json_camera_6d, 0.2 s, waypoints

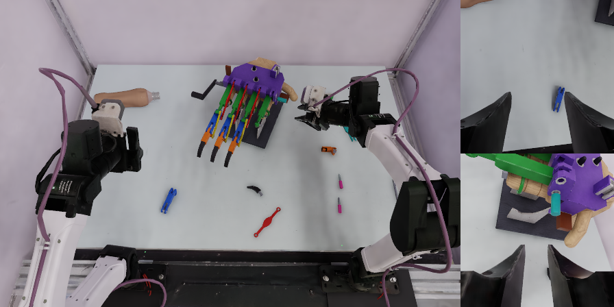R 194 -112 940, -80 -19 56, 27 -96 6, 25. L -249 -9 811, 12 -43 89, 99 9 -9, 62. Camera 958, -1 -51 -86
{"right": {"position": [0.194, -0.112, 0.940], "rotation": [-0.530, -0.200, -0.824, 0.268, -0.961, 0.061], "gripper": 0.025}, "left": {"position": [-0.249, -0.009, 0.811], "rotation": [0.044, -0.898, -0.439, 0.992, 0.090, -0.086], "gripper": 0.062}}

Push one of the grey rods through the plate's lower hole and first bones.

{"right": {"position": [0.185, -0.137, 0.922], "rotation": [-0.422, -0.125, -0.898, 0.313, -0.950, -0.015], "gripper": 0.026}, "left": {"position": [-0.249, -0.009, 0.811], "rotation": [0.043, -0.897, -0.440, 0.992, 0.090, -0.086], "gripper": 0.063}}
